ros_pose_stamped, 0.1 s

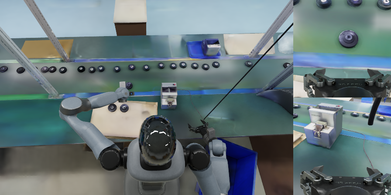R 303 -335 108, 79 21 -58, 27 -96 1, 103. L 583 200 82, 49 2 -87, 4 -100 0, 103. Camera -126 36 1298, 48 -1 -88, -3 -100 -1
right_pose: {position: {x: 0.3028, y: -0.3348, z: 0.1078}, orientation: {x: -0.879, y: -0.122, z: -0.457, w: 0.057}}
right_gripper: {position: 0.1032}
left_pose: {position: {x: 0.5835, y: 0.2004, z: 0.0818}, orientation: {x: -0.967, y: -0.019, z: -0.255, w: 0.003}}
left_gripper: {position: 0.1029}

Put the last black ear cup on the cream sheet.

left_pose: {position: {x: 0.6454, y: 0.1996, z: 0.0697}, orientation: {x: -0.966, y: 0.007, z: -0.259, w: 0.000}}
left_gripper: {position: 0.1030}
